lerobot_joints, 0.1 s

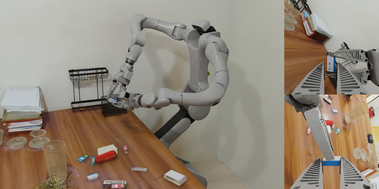R joints 25 -32 -114 -115 75 -58 -6, 575 -11 264, 49 18 -85, 87 -7 49, 55. L joints 66 46 21 -94 -87 49 -21, 570 21 268, 40 -88 -25, -47 -43 77, 37. Camera 1005 1686 932, -32 -88 -34, -94 34 0
{"right_j1.pos": 25.1, "right_j2.pos": -31.8, "right_j3.pos": -113.8, "right_j4.pos": -115.3, "right_j5.pos": 75.2, "right_j6.pos": -57.8, "right_j7.pos": -6.0, "right_grip.pos": 46, "left_j1.pos": 66.2, "left_j2.pos": 45.7, "left_j3.pos": 21.1, "left_j4.pos": -93.9, "left_j5.pos": -87.5, "left_j6.pos": 48.6, "left_j7.pos": -21.5, "left_grip.pos": 31}

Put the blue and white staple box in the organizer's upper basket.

{"right_j1.pos": 25.6, "right_j2.pos": -33.4, "right_j3.pos": -115.4, "right_j4.pos": -113.7, "right_j5.pos": 73.0, "right_j6.pos": -56.5, "right_j7.pos": -2.1, "right_grip.pos": 42, "left_j1.pos": 68.3, "left_j2.pos": 49.7, "left_j3.pos": 18.5, "left_j4.pos": -95.3, "left_j5.pos": -88.6, "left_j6.pos": 49.6, "left_j7.pos": -23.4, "left_grip.pos": 64}
